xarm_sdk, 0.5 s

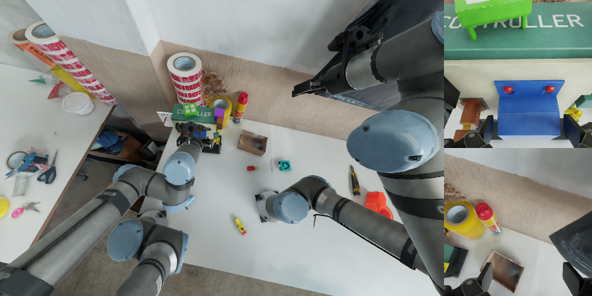R 374 -363 425, 49 0 -87, 1 -100 1, 87. L 358 31 197, 66 -15 -74, -22 -98 1, 87. Camera 69 6 762, 37 -13 -92, -15 -99 7
right.set_servo_cartesian([374.1, -362.9, 425.5, 179.4, -29.4, 1.0])
right.set_gripper_position(844)
left.set_servo_cartesian([358.4, 31.4, 197.2, 179.5, -42.3, -12.4])
left.set_gripper_position(844)

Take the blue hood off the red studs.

left.set_servo_cartesian([366.2, 30.0, 189.2, 179.4, -42.3, -12.4])
